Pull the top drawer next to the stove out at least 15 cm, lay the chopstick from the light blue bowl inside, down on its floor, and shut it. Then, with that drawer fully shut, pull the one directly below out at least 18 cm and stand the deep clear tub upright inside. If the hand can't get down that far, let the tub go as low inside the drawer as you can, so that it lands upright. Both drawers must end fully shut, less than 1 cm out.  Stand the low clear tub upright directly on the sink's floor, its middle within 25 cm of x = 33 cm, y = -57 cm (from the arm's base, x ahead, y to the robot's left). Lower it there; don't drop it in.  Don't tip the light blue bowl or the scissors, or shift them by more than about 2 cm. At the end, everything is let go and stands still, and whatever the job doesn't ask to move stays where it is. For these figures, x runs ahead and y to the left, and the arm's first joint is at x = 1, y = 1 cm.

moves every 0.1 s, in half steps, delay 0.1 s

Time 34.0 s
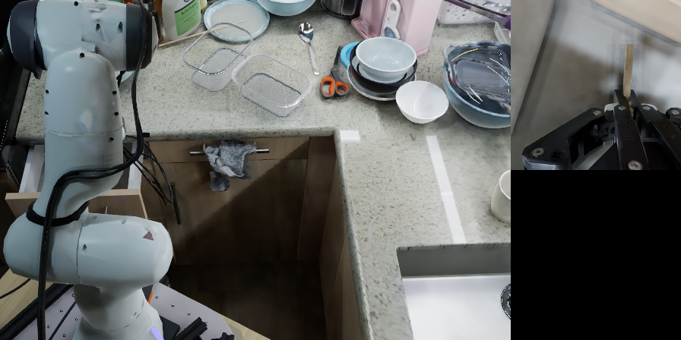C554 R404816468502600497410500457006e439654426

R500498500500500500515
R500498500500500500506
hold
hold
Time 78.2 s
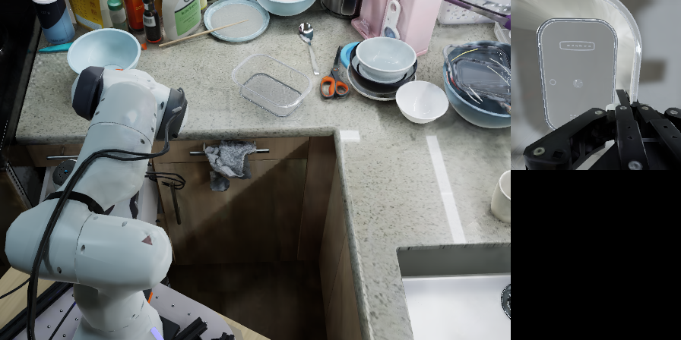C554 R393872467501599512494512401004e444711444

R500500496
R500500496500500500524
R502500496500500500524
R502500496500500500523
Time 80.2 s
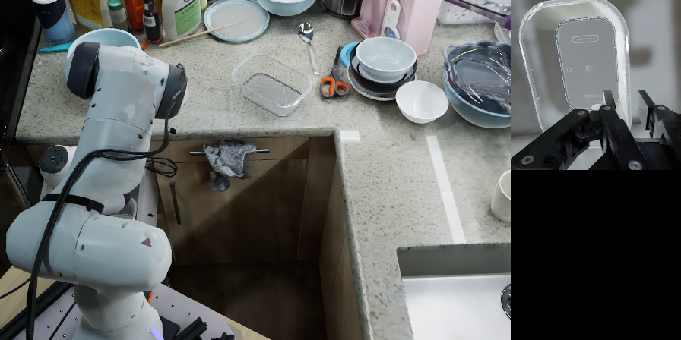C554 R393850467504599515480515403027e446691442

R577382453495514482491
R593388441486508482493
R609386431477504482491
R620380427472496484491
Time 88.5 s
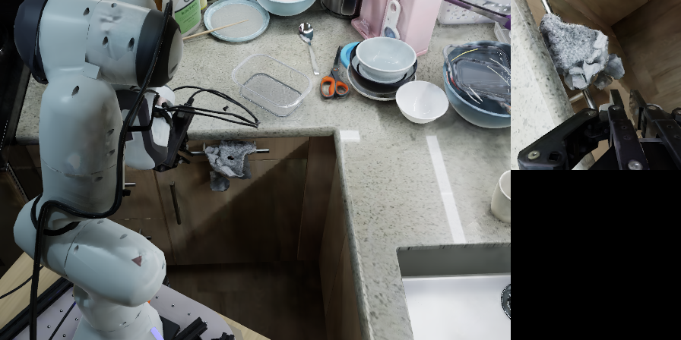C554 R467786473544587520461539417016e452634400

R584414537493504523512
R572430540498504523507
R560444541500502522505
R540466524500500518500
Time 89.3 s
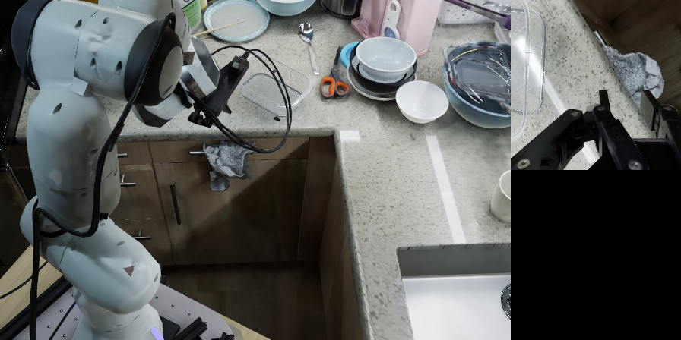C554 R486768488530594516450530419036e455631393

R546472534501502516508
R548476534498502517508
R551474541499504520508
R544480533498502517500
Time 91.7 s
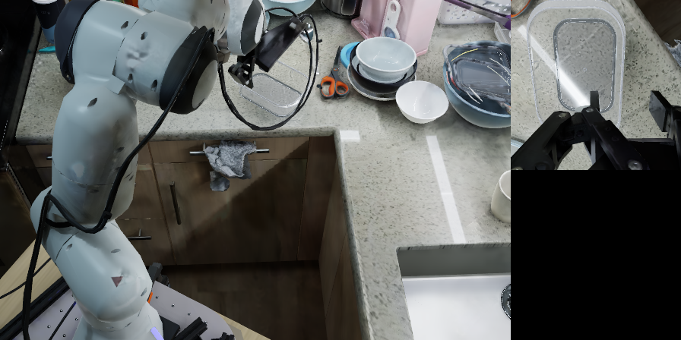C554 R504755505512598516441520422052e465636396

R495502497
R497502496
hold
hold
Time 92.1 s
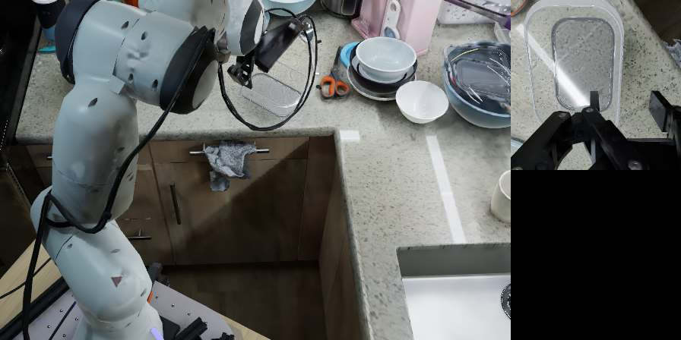C554 R504756505512598515441519422052e466636396

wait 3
R503526508501502498500
R504556515501504498500
R503556517
R506570523
R508576529
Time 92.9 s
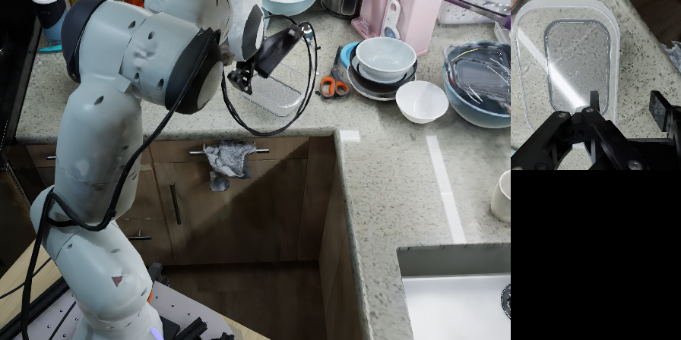C554 R503762504511598514440518422052e468638398

R513574533504504497500
R514572536504504497500
R514562536505504498500
R514554536505502498500
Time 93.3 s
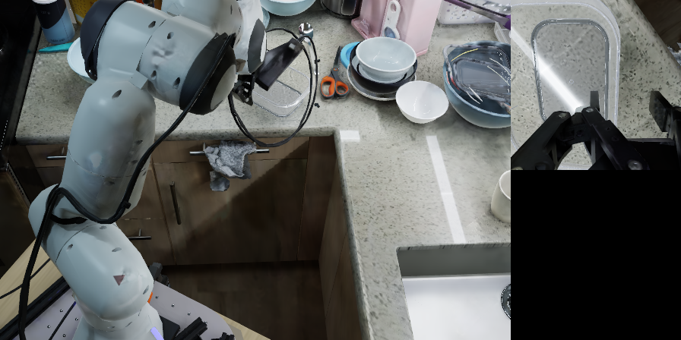C554 R504772505511598514440518422052e472642402

R512536530504502495500
R509522527504502495500
R507510526504502495500
R504504524504502495500
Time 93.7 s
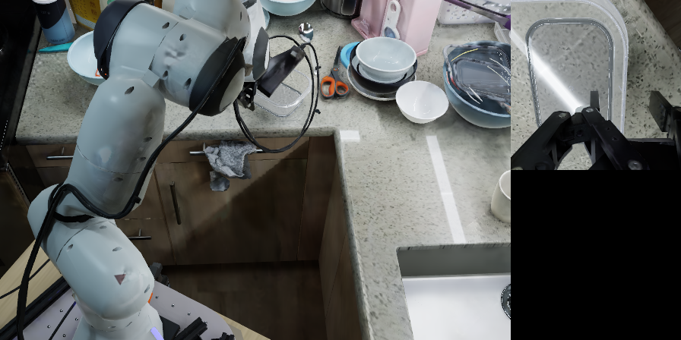C554 R505776506511598514440518422052e474645405

R505504522504502495460
R506504521504502495460
R503506517502502496460
R504506511501502498461
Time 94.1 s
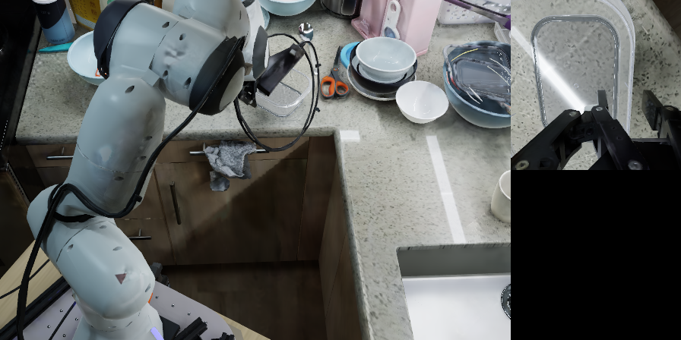C554 R505776508513598515439520423029e474645406

R503504508500500500471
R503502504500500500482
R503500499500500500492
hold
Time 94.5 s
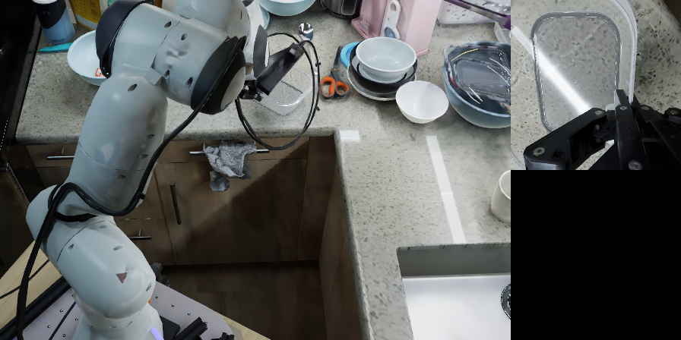C554 R506776509513598516439520423004e474646406

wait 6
R499474497
R499450497
R499424497
R498404495
R496418489
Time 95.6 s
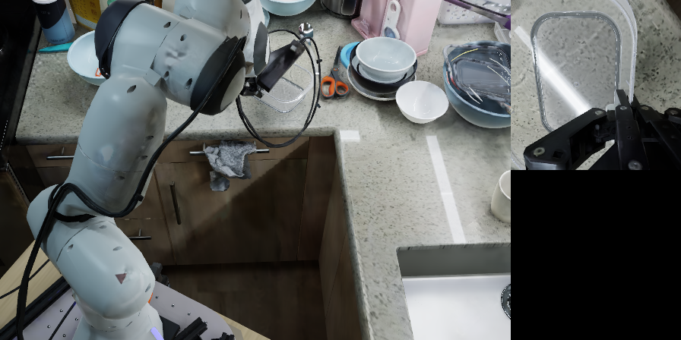C554 R506771511513598517438521424004e474645405

R495440487
R494466486
R492482485496496503496
R490488484496496503496e484488492
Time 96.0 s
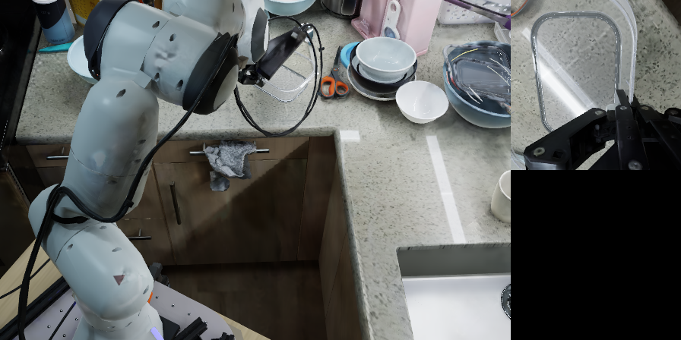C554 R507765511514597517438522425004e472642403

R490488484496496503496e484488492
R492486485
R496486489
R497490492
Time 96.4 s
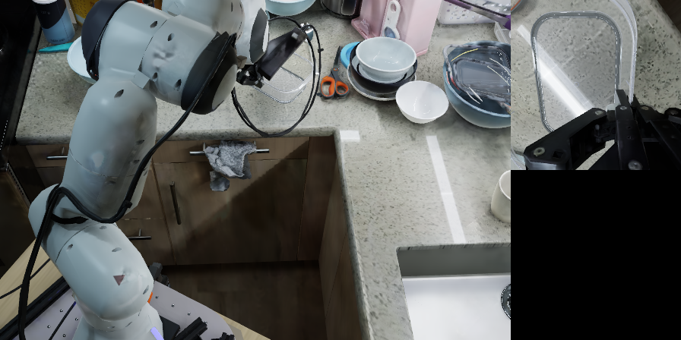C554 R506764509512598516439520423004e471641402

R497494496
hold
hold
R503504504
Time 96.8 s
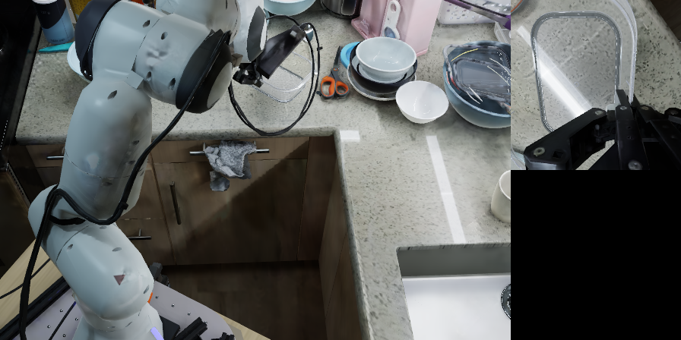C554 R505763509513598516439520423004e470640401

R503504504
R503504504
R502502505
R500502504
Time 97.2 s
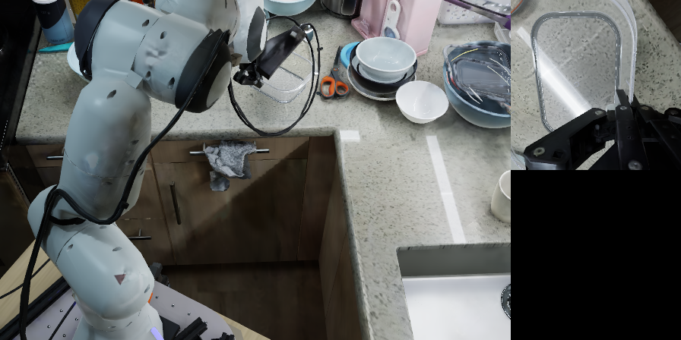C554 R506764508513598515439520423004e470640401

R500502504
R500502504
R500502504
R500502504
R500502504
R500502504
R500502504
R500502504
R520502483500512500496
R540502459500524500496
R551502447500532500496
R558500431500538500496
R559496420502542501496
R551490423503540499496
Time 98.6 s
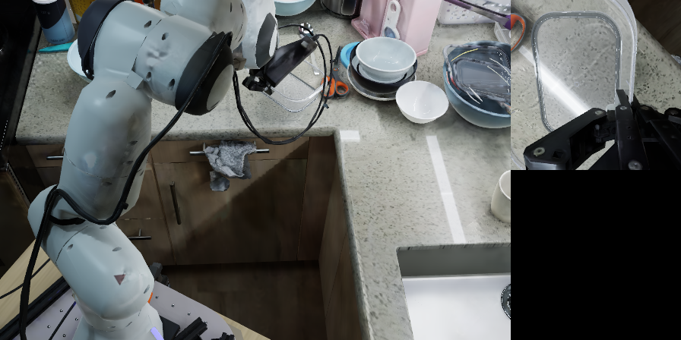C554 R514765502514598512428519434004e470640400

R553486419504540497496
R553486415502542496496
R546486420501538498496
R548488416501540498496
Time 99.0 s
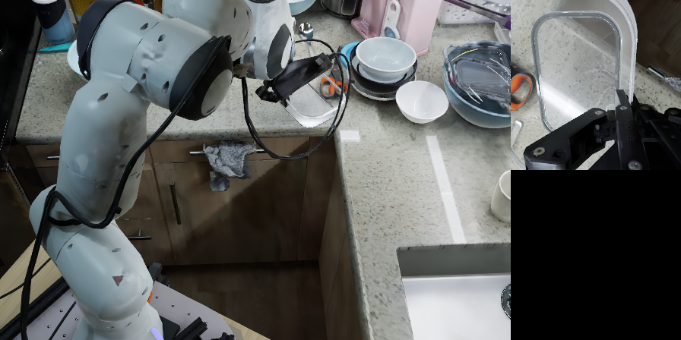C554 R524765492517598509417519448004e470638397

R550488415503542499496
R546488420503540499496
R549488417502540496496
R550488415502542496496
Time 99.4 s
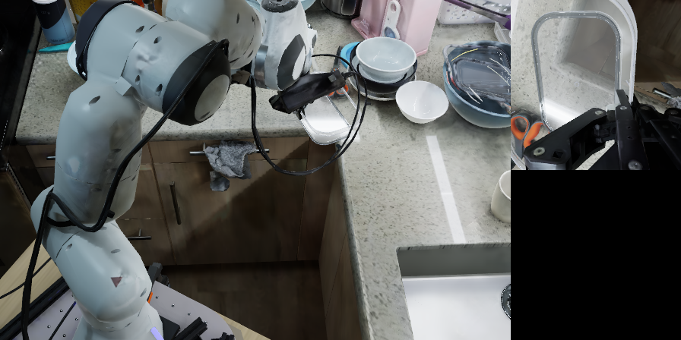C554 R532765482518598506408519464004e470637394

R544490424502540496496
R546490420501540498496
R549490417501542498496
R545490422501538498496
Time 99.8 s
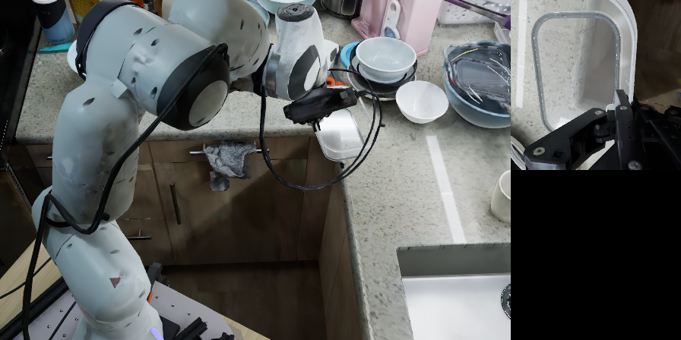C554 R541765472519598503404520482004e471636392

R547490418501540498496
R548490416501542498496
R540490422500540500496
R544490419500542500496
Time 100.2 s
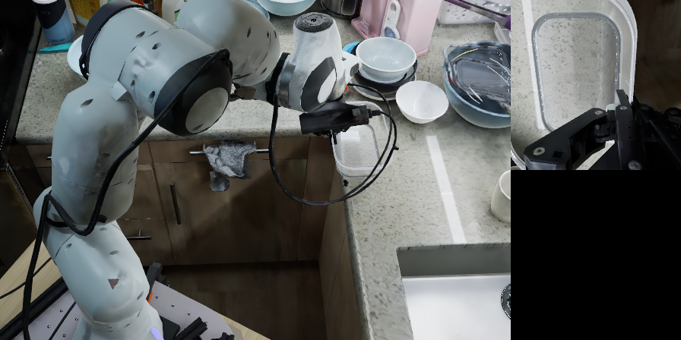C554 R550765462520598500402520501004e472636390

R546490416500542500496
R541490420497540501496
R544490419497540501496
R547488418497542501496
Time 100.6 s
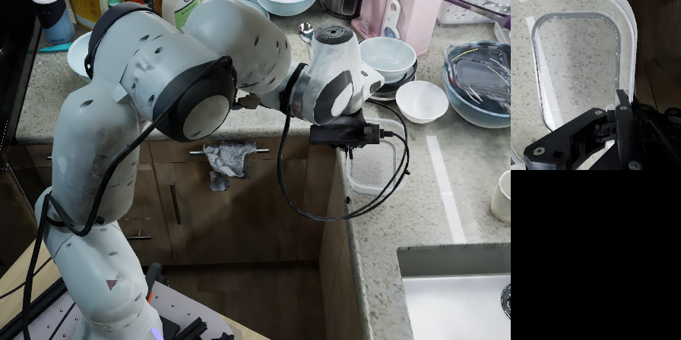C554 R558765452520598497404520519004e474636388

R545488426497540501496
R550488424497542501496
R553492424499544502496
R549494431499540502496
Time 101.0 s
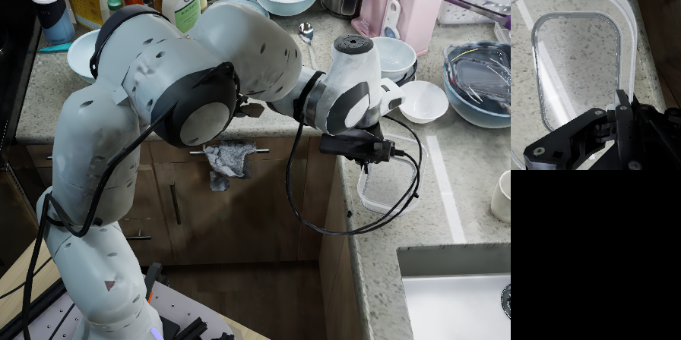C554 R566764442519598493409521537004e475636386

R552498430498542504496
R556502427496542503496
R554504435496540503496
R558506432496540503496
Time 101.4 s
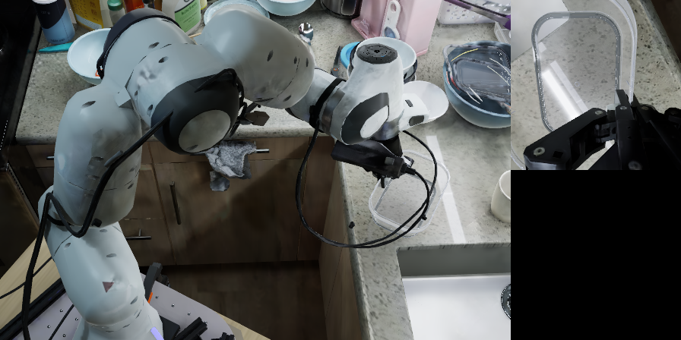C554 R574763431518598490418520553004e477637385

R560506431498542504496
R556506436498540504496
R558506431499542502496
R561506430496544503496
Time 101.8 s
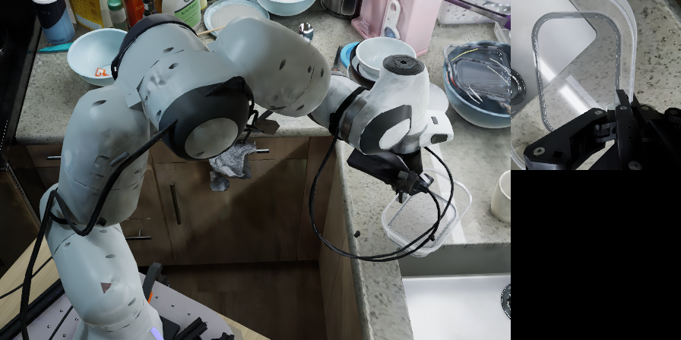C554 R582763422516598488429520567004e481639384

R554506435496540503496
R558506432498542504496
R560508431498544504496
R557508434498540504496
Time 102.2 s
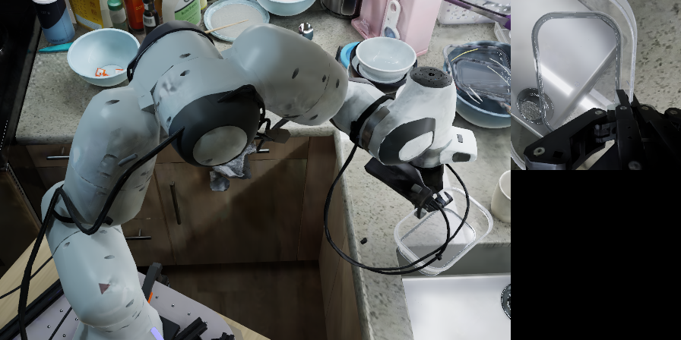C554 R590763412513598485443520580004e485641384

R560508431498542504496
R561508430498542504496
R558506435498540504496
R560506431496542503496
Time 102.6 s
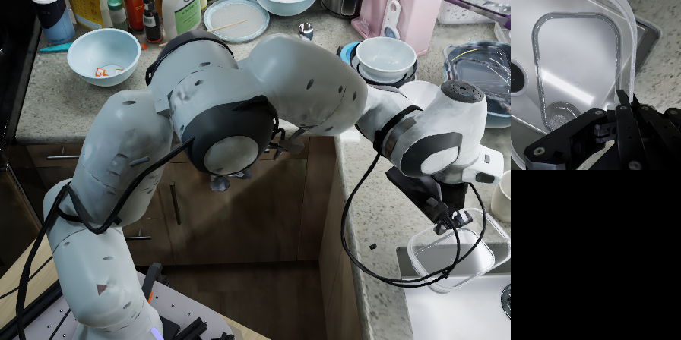C554 R599763402510598483458519589004e490645383

R559508433496542503496
R556508436498540504496
R541508453498530504496
R535508459498526504496
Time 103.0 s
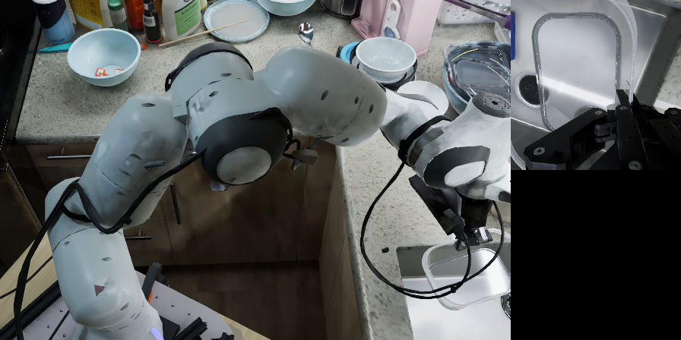C554 R607763393507598482474519595004e495649382

R530508466498524504496
R527506467498524504496
R525506468498522504496
R519506469498518504496
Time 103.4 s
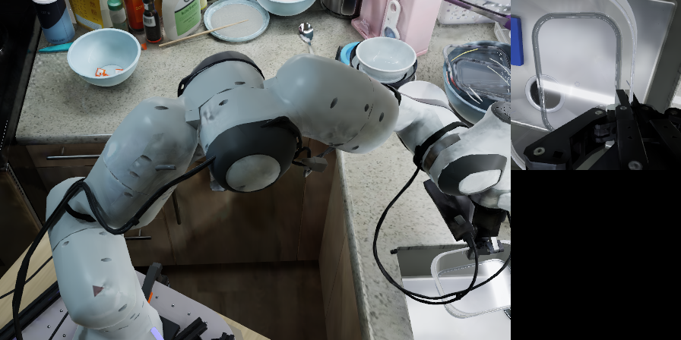C554 R611763390505598482482519597004e498652382

R516506472498516504496
R515506474497516505496
R512506475497516505496
R512506475498516504496
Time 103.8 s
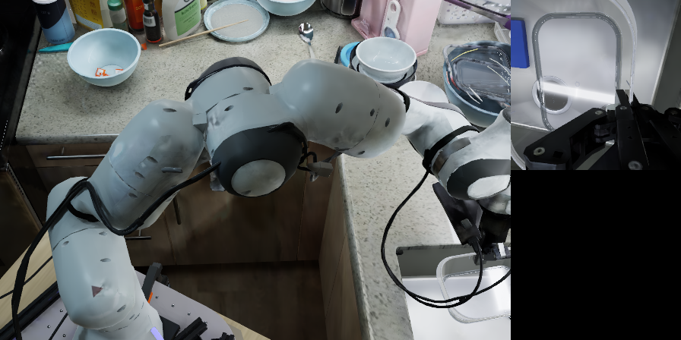C554 R613763387504598481487519597004e500654381

R511506478498514504496
R505506480498510504496
R501506485498508504496
R500504487498508504496
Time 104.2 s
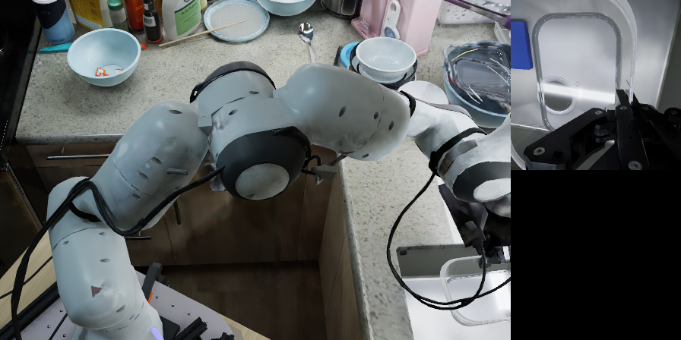C554 R615764386504598481489519598004e501656381

R497504488498508504496
R497504488498508504496
R498504490498506504496
R499504493
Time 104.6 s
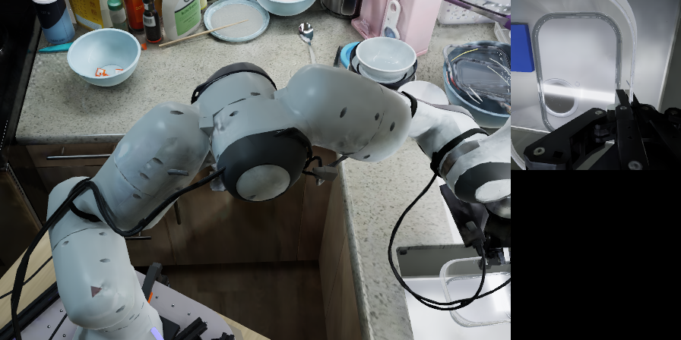C554 R614764385502598481492519598004e502656381

hold
hold
hold
hold
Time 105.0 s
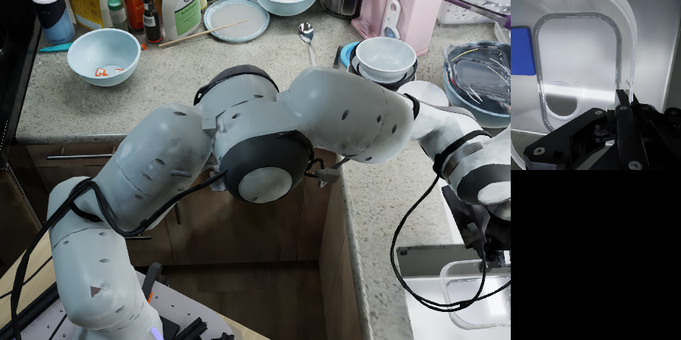C554 R615764384501598480493520598004e502657381

hold
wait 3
R499528497
R499558497
R501586498
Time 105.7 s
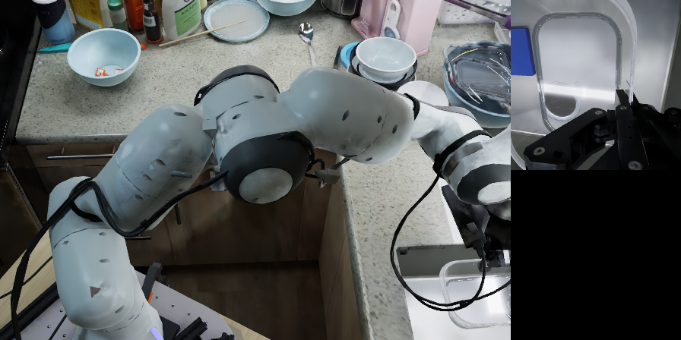C554 R614766384500598481493519598004e503658381

R503582499
R507588499
R509588500
R511594501501498494496
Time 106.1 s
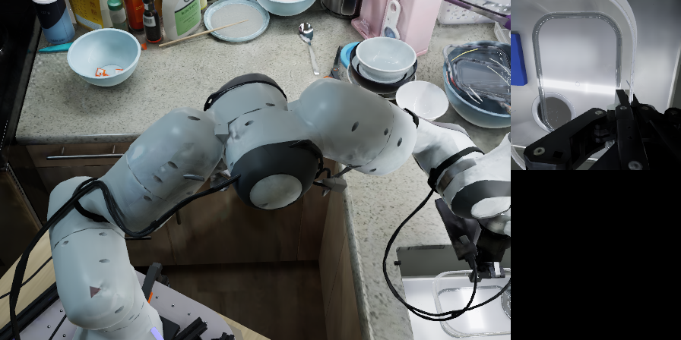C554 R613779384499598480492520598004e506663382

R511576501501498494496
R511580501
R513582502
R513590502
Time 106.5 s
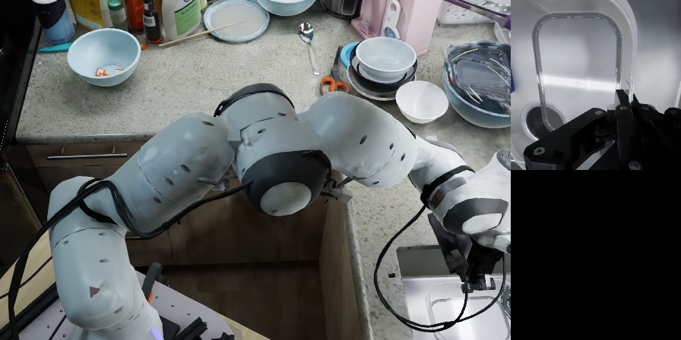C554 R613791384499598480492520598004e510669382

R514576503
R515576501
R517568502
R517562502
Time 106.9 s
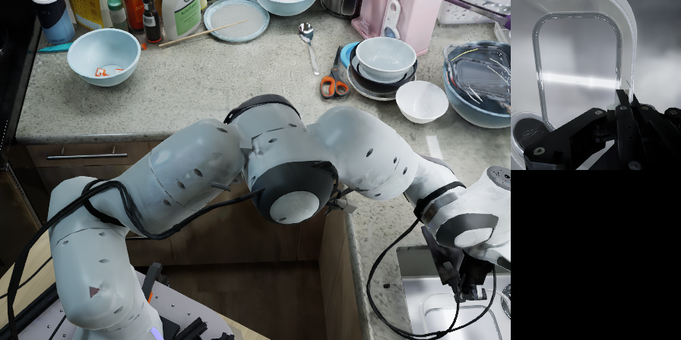C554 R612802384499598480492520598004e512675383

R517556502
R517548502
R517532502
R517526502
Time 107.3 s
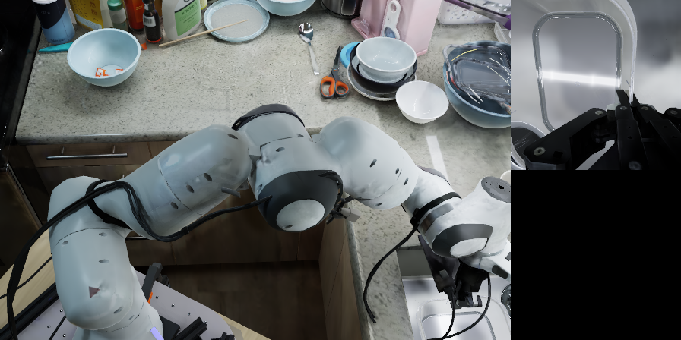C554 R613809384499598480492520598004e514680383

R514522503
R514522503
R513524502
R513526502
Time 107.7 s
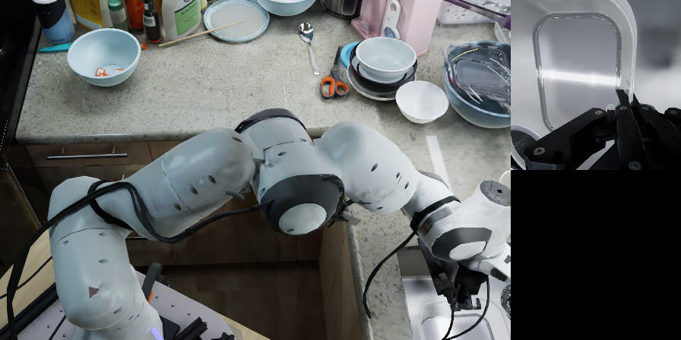C554 R613812384499598480492520598004e515682383

R513526502
R513522502
R513516502
R512510503
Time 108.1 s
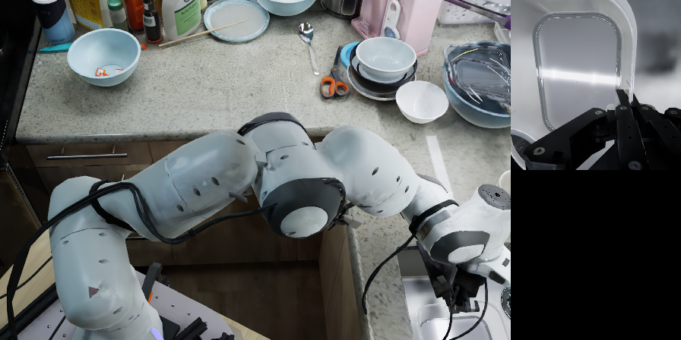C554 R613815384499598480492520598004e515684383

R512506503
R512504503
R508504502
R504504500
